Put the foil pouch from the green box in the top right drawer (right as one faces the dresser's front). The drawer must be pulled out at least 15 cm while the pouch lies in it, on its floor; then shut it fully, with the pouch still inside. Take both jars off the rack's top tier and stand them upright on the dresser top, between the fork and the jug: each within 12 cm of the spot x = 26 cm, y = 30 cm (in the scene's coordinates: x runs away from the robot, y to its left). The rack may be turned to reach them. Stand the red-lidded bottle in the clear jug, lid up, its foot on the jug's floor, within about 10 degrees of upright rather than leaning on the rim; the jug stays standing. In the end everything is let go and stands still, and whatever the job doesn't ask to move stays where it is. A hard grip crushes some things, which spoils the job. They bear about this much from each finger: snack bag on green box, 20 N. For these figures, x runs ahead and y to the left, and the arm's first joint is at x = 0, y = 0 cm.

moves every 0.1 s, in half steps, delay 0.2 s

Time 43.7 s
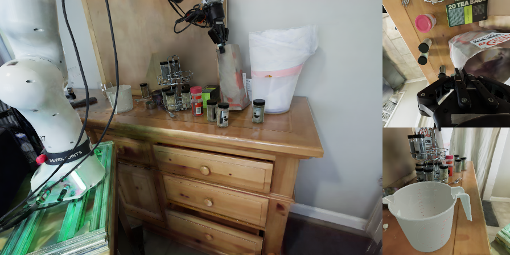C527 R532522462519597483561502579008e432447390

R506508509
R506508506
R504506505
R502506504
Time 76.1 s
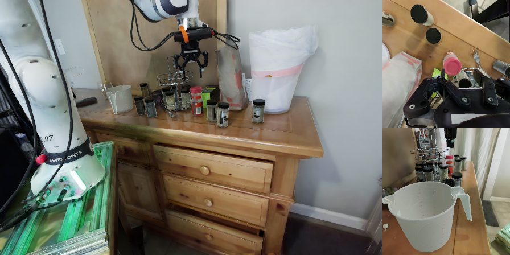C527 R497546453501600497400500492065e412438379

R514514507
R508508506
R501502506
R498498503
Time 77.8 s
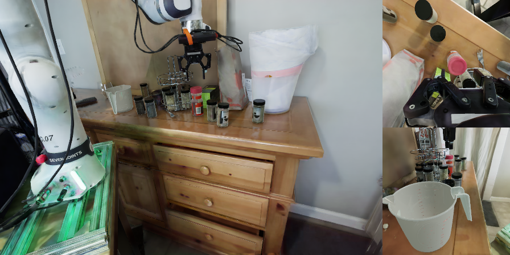C527 R500548454501600499401501490065e415439381

R494584501
R496574502
R496560502
R498538503
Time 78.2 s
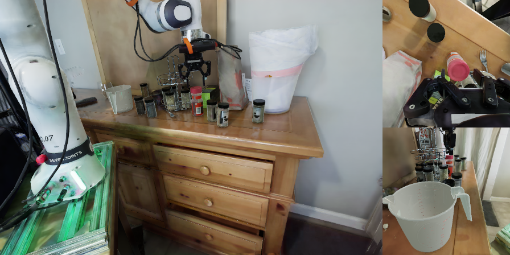C527 R499557454501600499401501490065e417440382

R498524503
R496514502
R496510502
R497510501
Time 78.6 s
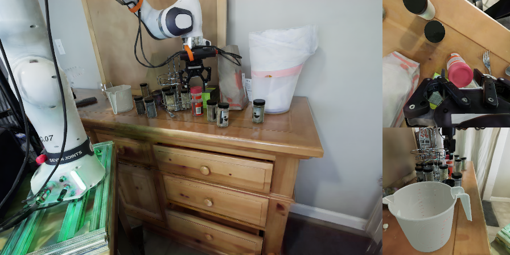C527 R499562454501600499401501489065e419441384

R497510501
R497510501500500500460
R497508501500500500460
R498506499500502500460
R500504500498502499460
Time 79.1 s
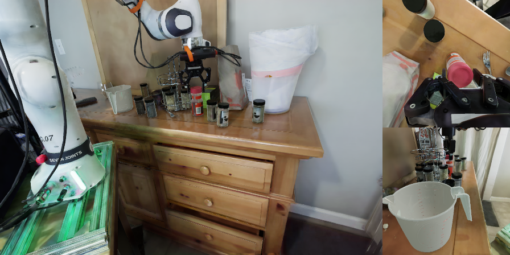C527 R499563454501600499401501489052e419441385

R500490500498502499460
R501478498498502499460
R497448491
R494418484
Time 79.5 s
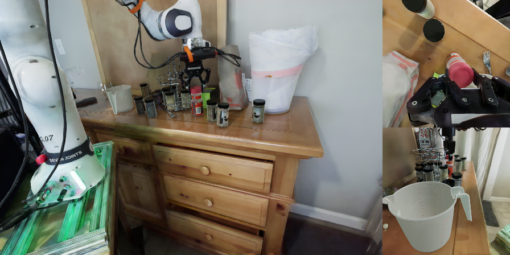C527 R499563454501600499401501489052e418440384

R475392473
R455378467
R418380464
R386390462
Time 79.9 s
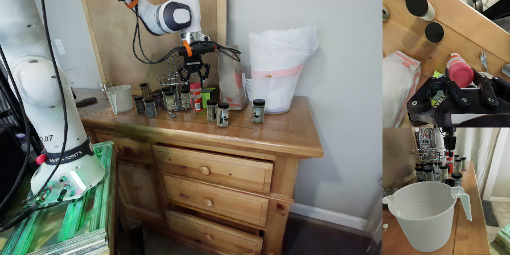C527 R498555453501600499401501489052e415439381

R354402462
R335410466
R324418482
R322426496
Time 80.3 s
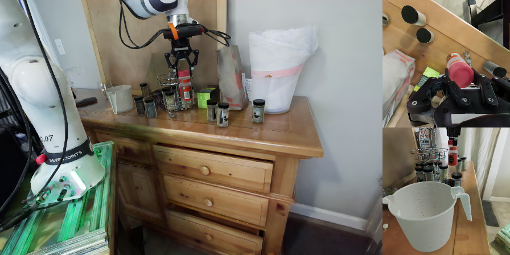C527 R482540451501600498401501489052e401437370

R323438516
R328448529
R334458542
R340464551
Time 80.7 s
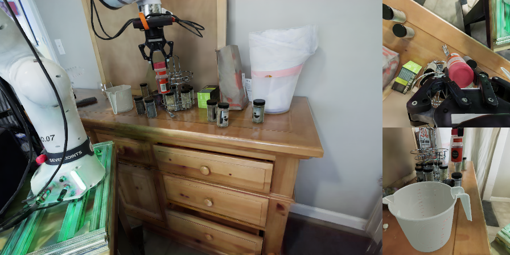C527 R460532454501600499401501488051e389438360

R348472561
R352476569
R355480579
R360480589
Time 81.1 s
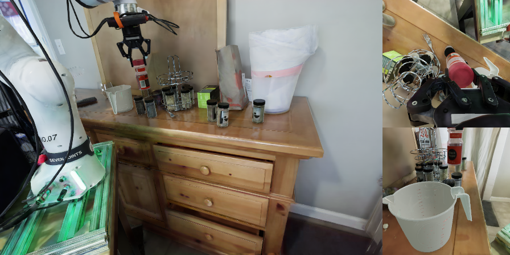C527 R436529463502600499401502488051e383439356

R364482599
R367486604497502505490
R382488599497502505490
R395488591497504505490
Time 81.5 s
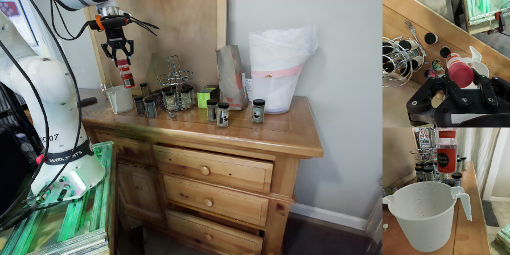C527 R412529477504600500401503488051e384439361

R421488574497504505490
R443486560
R469484542
R488484525
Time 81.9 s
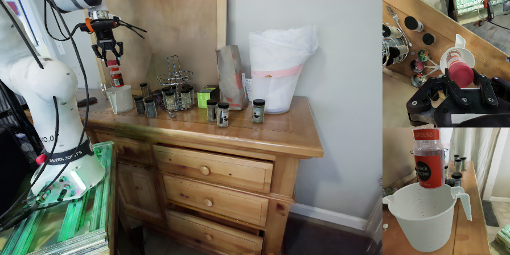C527 R399529486501600499401501488051e387438368

R499482516
R503482509
R503482507
R503482507
